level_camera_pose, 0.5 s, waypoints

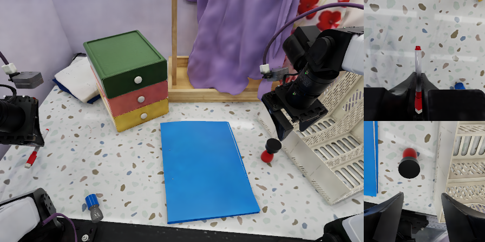R 283 430 355, 2 98 22, 92 -10 37, 62. L -340 431 317, 1 85 52, 100 -2 0, 8. Camera 568, 1 75 66, 100 -2 0
R571608339502598522592490537062 L415608329501585552600498500008

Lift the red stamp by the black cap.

R566611338492598520593500536062 L441610327502588548600496502000
